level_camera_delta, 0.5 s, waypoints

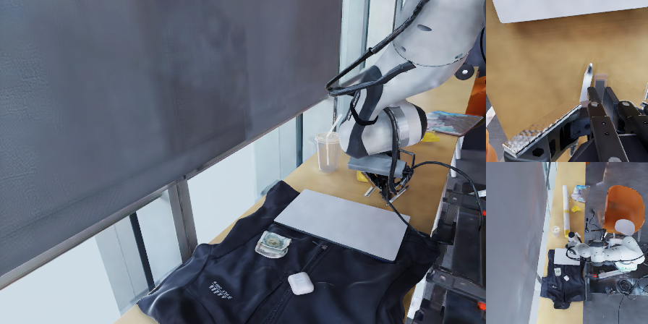R 384 494 798, 20 97 11, -75 7 66, 10. Camera 514, -3 41 91, 100 7 0

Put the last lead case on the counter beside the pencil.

R492500513503498500490
